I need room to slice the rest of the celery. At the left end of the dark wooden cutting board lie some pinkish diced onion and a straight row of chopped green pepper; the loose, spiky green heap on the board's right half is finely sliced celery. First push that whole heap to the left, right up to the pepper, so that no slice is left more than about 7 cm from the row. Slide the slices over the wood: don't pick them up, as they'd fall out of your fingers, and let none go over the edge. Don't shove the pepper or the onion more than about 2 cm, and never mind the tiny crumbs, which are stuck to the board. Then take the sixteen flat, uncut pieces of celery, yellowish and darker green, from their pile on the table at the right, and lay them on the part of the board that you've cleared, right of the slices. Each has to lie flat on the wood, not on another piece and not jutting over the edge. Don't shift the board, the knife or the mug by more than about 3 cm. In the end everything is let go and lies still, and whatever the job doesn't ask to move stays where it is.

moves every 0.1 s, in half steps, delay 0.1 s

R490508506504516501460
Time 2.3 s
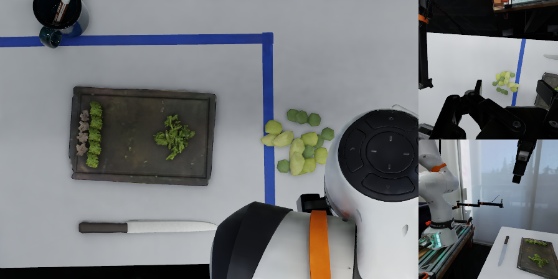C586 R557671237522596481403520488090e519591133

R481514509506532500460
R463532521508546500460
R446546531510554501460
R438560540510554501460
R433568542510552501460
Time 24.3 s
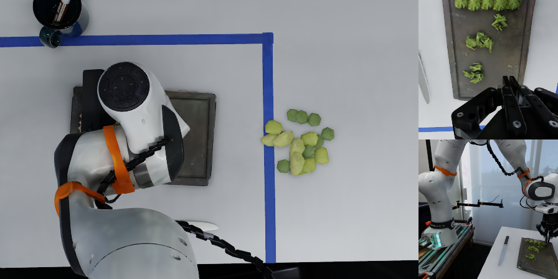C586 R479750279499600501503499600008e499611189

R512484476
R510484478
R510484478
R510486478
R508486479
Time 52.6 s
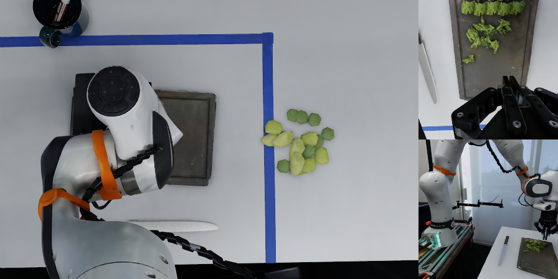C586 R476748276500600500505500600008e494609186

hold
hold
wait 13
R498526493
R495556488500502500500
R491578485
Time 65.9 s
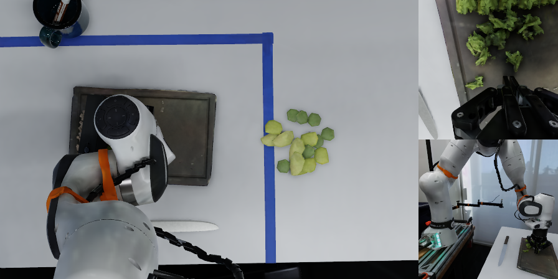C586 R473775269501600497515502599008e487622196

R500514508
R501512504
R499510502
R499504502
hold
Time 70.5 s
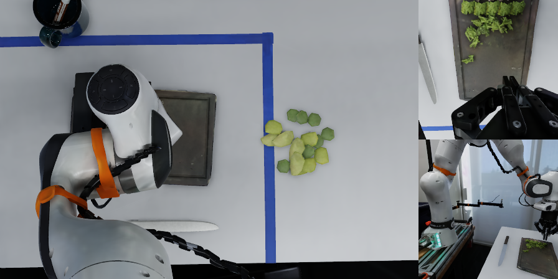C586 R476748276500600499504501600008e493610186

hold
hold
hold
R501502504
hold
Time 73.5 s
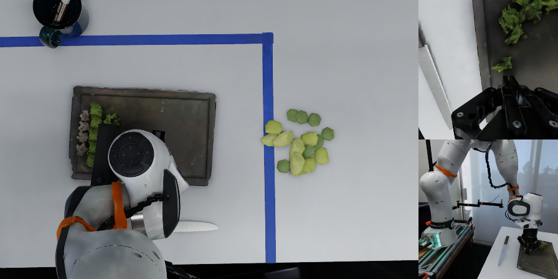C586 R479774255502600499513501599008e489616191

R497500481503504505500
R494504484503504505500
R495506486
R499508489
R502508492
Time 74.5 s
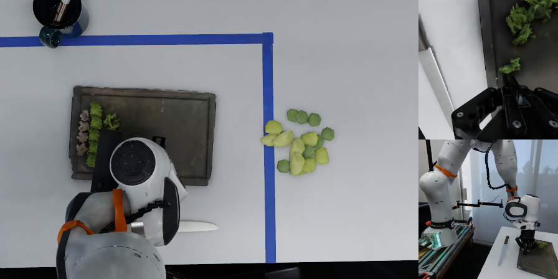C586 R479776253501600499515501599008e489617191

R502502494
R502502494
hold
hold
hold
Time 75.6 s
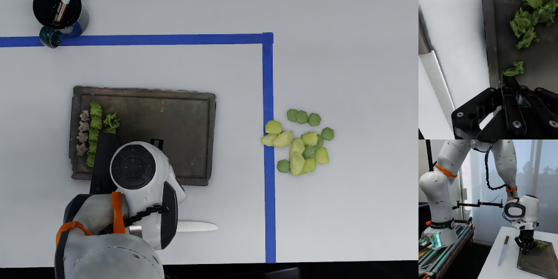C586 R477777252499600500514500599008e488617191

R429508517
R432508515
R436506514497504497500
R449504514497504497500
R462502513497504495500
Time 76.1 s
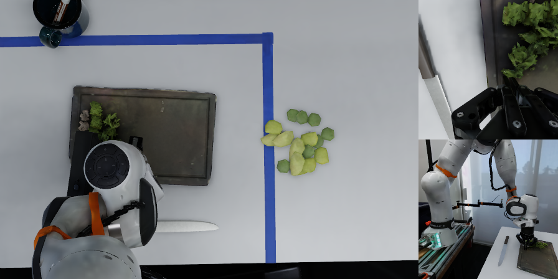C586 R466777254498600501514499599008e484618191

R475502510497504495500
R483502508497504495500
R496492507497504495500
R504482507497504495500
R512460516497502495500
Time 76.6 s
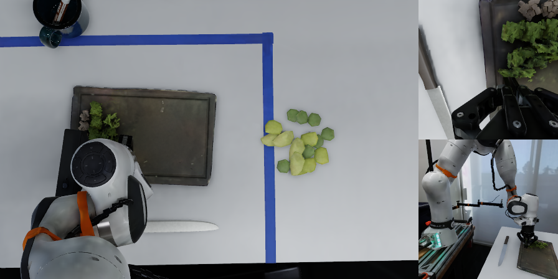C586 R462777255498600501514499599008e482618190

R517436523497500495500
R526414542497496495500
R535398557497492495500
R541392558497492497500
R541390556495494497500
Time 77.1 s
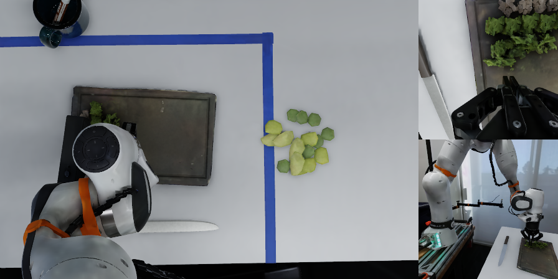C586 R465767261498600502513498599008e485615187

R539394549495494497500
R539394547495494495500
R535424540497494495500
R529452532497494495500
R525476523497494495500
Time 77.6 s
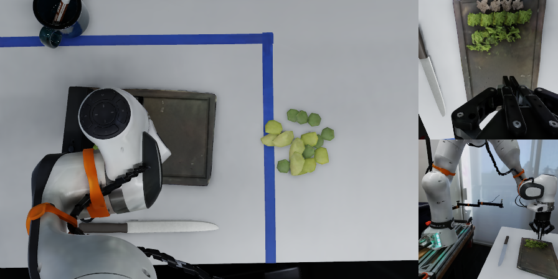C586 R471751271498600502510499599008e491609183

R522490518495494495500
R520492518496494493500
R516494517496496493500
R516496519496494493500
R517498521496492493500
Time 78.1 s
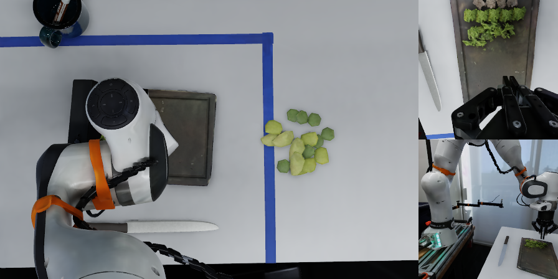C586 R473749274497600501508499600008e492609184

R518500519496494493500
R514500516498496493500
R512500511498496493500
R508500508498498493500
R508498508497498495500
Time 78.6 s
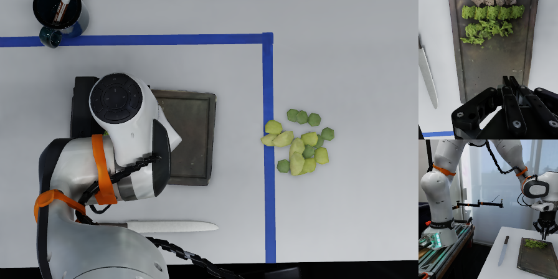C586 R475749275497600501506499600008e493609184

R508498508497498495500
R508498508497498495500
R507500506
R503500503
hold
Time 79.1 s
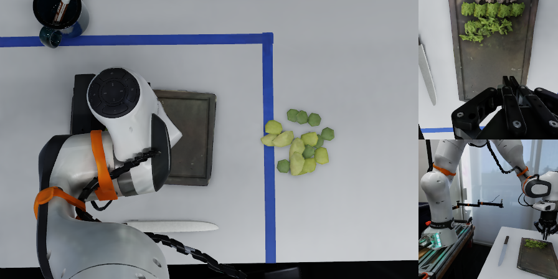C586 R475748276499600500504500600008e492610185

hold
hold
hold
R509506498500484500500
R519512499500468500500
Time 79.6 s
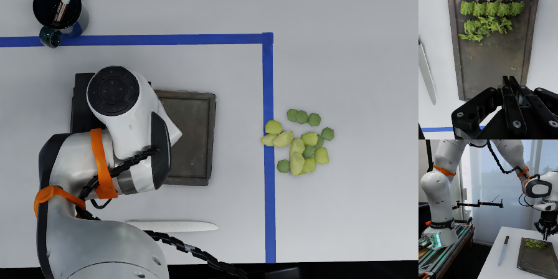C586 R476749277500600500504500600008e492610186

R540520498500452500540
R556524498499444502540
R573526498501440502540
R581526498501440502534
R586526496503438505525
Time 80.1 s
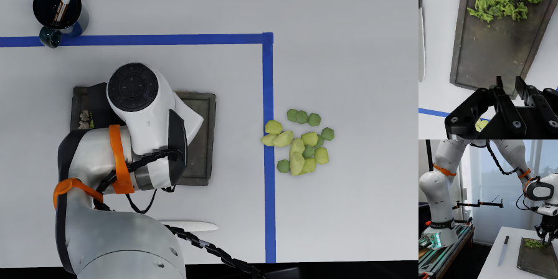C586 R485752277502600498477502597033e495611188

R584524493503438505516
R583524493503438505508
R583524493503438505500
R581524492505438505500
R580524494505436503500
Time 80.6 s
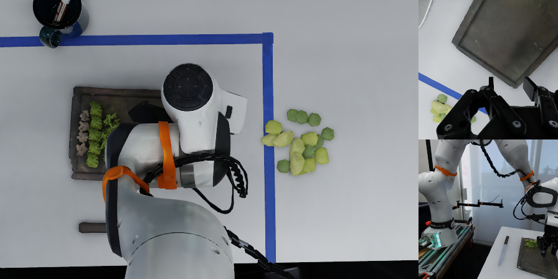C586 R503756277501600497444503582054e503612191

R582524495505436503500
R580524494505436503500
R580524494503438503500
R582524495503438503500
R582524497505438503500
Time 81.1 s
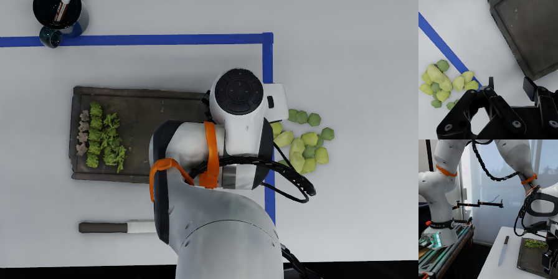C586 R521760276502600497417503556054e512613194

R577524499505440505500
R553518502505454503500
R542516505505456503500
R533516509505458503500
R528514511505458503500
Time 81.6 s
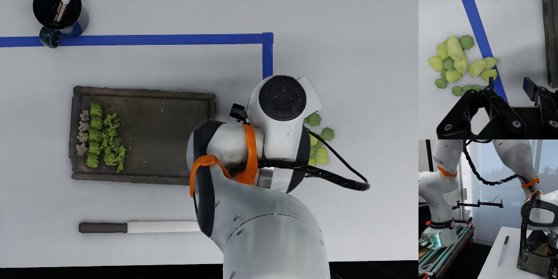C586 R535764275501600497404502529054e520615196

R520512511505470503500
R518512511505470503500
R513512512506468502500
R513512512506468502500
R513512512506470502500
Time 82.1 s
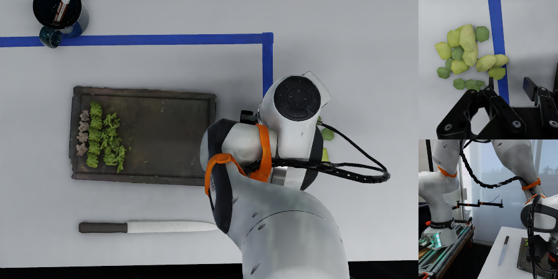C586 R540766275501600497401501511054e524617197

R508510510505476503500
R505512512507472504500
R505514512507466504500
R505514512505462503500
R503512511506470502500
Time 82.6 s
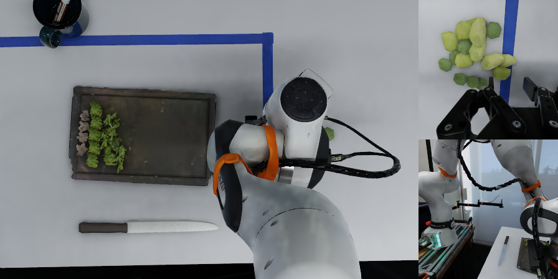C586 R542768275501600497400501495054e526618198

R499508512506480502500
R495504511508488502500
R493502511507492504500
R493500511505494503500
R496500509505494503500
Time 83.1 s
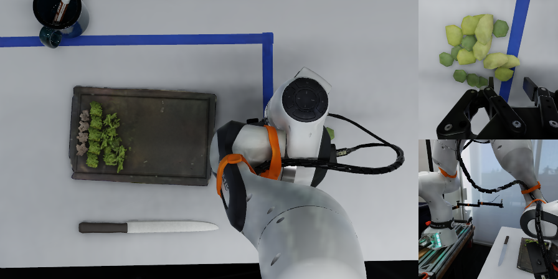C586 R543769275501600497401501486054e528619198

R496500507506496502500
R497500505
hold
R497500495
R497500495
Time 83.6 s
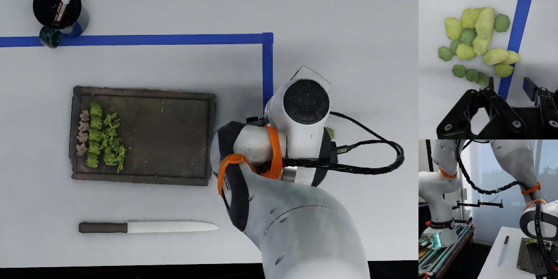C586 R543769277500600500401500484054e529619198

R500500494
R500498494
R499498496
R501496498
R501496498
R501496498
R501496498
R501496498
R501496498
R501496498
R501496498
R501496498
hold
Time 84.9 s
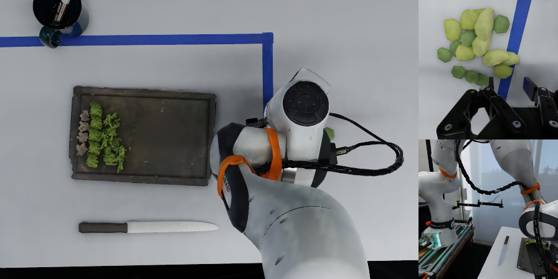C586 R542769276500600500401500484054e529619198

hold
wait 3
R500518500
R502534499
R502534501
R503544503
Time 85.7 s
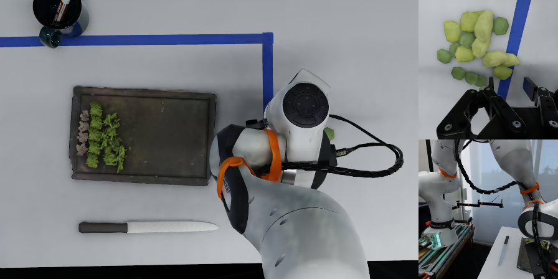C586 R542770275500600500401500484054e529619198

R505546505
R507548506
R506542508
R505540512
R505536514
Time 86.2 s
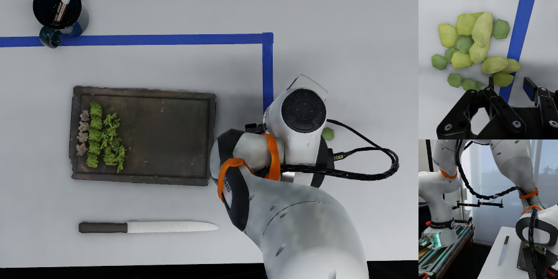C586 R542775274500600500401500484054e529622200

R506536516
R506536516
R506534518
R508530519
R508528519
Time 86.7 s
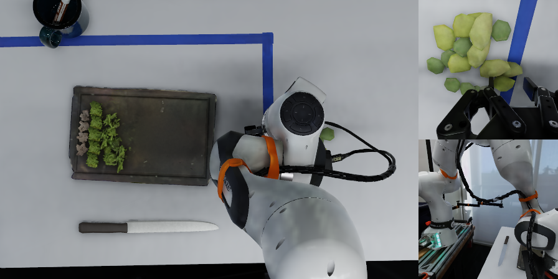C586 R542778273500600500401500484054e530623201

R508524519
R506522518
R506520518
R506518518
R506518518
R506518518
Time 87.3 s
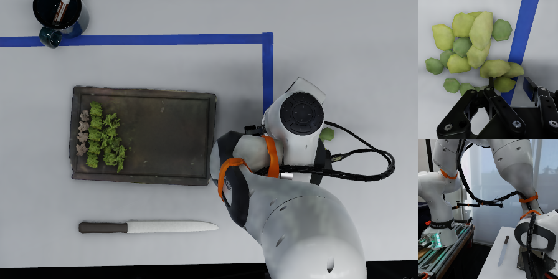C586 R542779274500600500401500484054e530625202

R506518516
R503514511
R502508507
hold
hold
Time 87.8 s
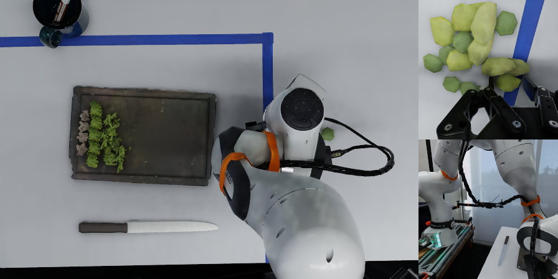C586 R543781276500600500401500485054e530627204

R499496498
R499496498
R499496496
R499496496
R499496496
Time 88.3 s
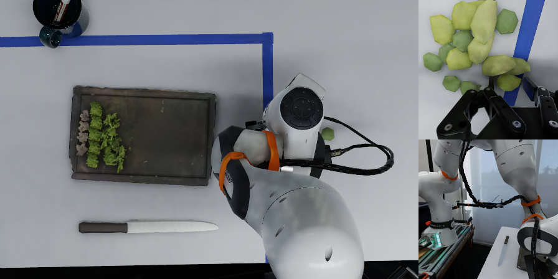C586 R543781276500600500401500484054e530627204

R499496496
R499496496
R501496496
R501496496
R501496496
R499496496
R499496496
R499496496
R499496496
hold
R499500498500500500460
R500504500500500500460
R500508500500500500460
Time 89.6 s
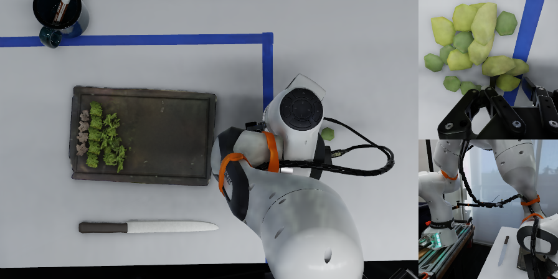C586 R543781275500600500401500484046e530627204

R499508502500500500460
R499508502500500500462
R499510502500500500462
R499510502500500500462
R499512502
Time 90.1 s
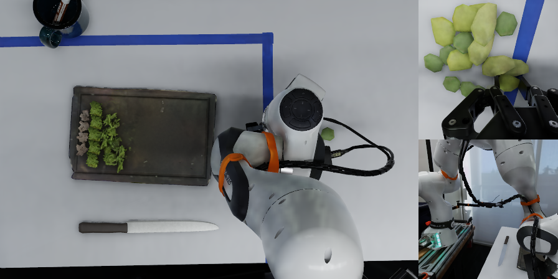C586 R543781275500600500401500484038e530626204

R499516502
R499518502
R500500500
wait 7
R500490500
R500480500
R500462500
R500446500
R499440496
R498438493
R482452491495502503490
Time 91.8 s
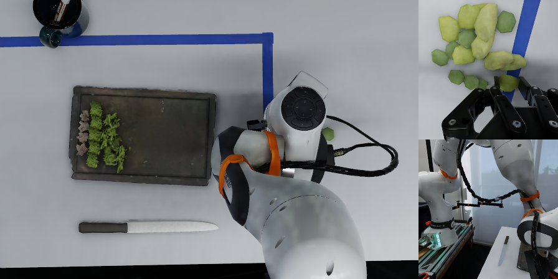C586 R543775276501600501401501484038e529623201

R464464488495506503490
R435480489495508503490
R409488491497510503490
R413492492497510503490
R409492493498510501490
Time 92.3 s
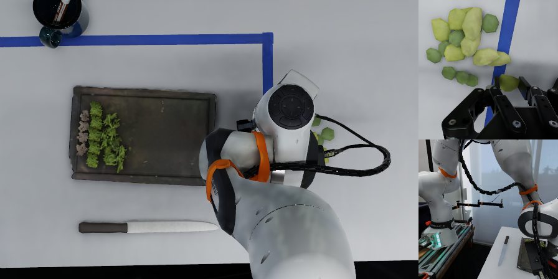C586 R536770275501600500401501485038e526619199

R410492495498510501490
R406492496499512502490
R429492496499510502490
R429492496499510502490
R424492497500510500490
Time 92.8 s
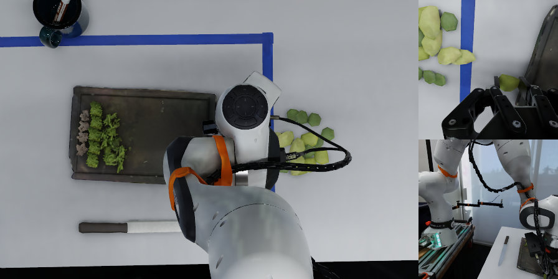C586 R519770275500600500401500488038e518618199

R414492498500512500490
R428494500500510500490
R426494499500510500490
R426496499500510500490
R418498499500510500490
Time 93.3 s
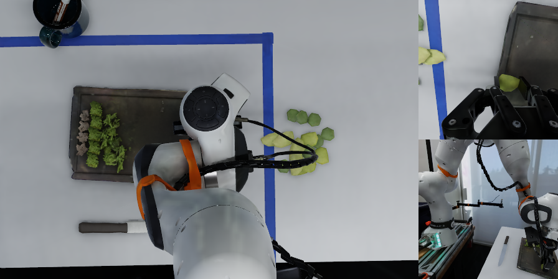C586 R505770274500600500400500491038e512618199

R436498500500510500490
R431500503500510500490
R427502504500510500490
R416504505500510500490
R430504508500510500490
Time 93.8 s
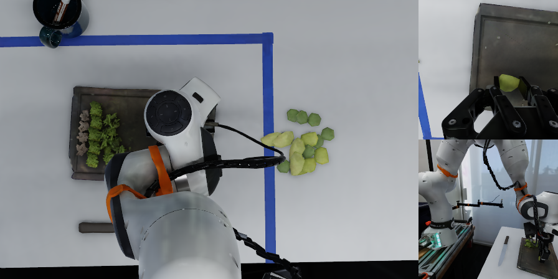C586 R491770272500600500400500494038e505618198

R427508512500510500490
R426512514498512501490
R430516515498512501490
R432522513498512501490
R441524513496512501490
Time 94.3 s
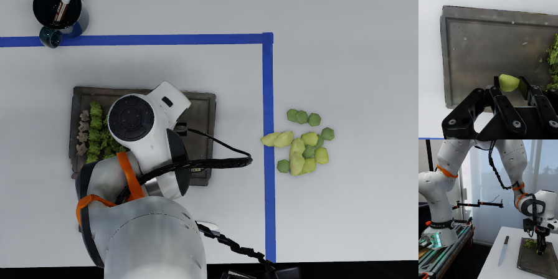C586 R477770272500600501400500497038e499619197

R447524513496512501490
R463520513496510499490
R470520513496512499490
R474522512496512499490
R474522512496512501490
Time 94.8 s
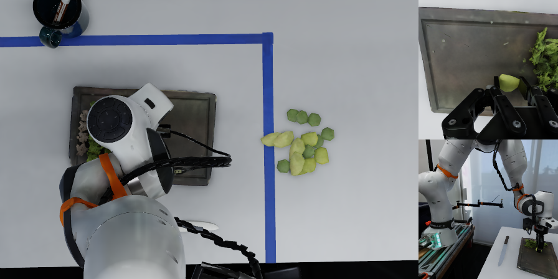C586 R470772272500600501400500500038e496621198

R480520513496510501490
R482522512496508501490
R484524512496508501490
R485526511496508501490
R487526511496508501490
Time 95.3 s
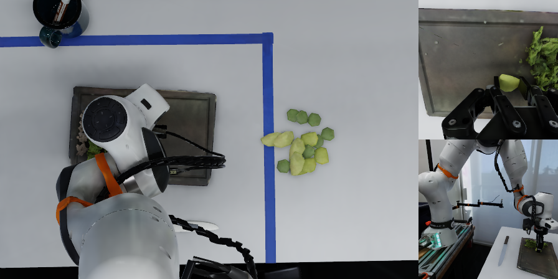C586 R468774272500600501400500502038e494622199

R487522511498506501490
R488520513498506501490
R488516513498506501490
R488514513498506501490
R488514513498506501490
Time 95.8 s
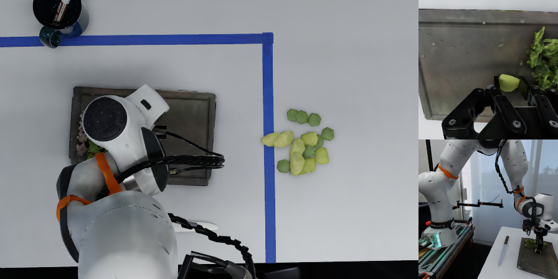C586 R468775271500600500400500503038e494624200

R488512513498506501490
R489512512
R494510507
R497506503
hold
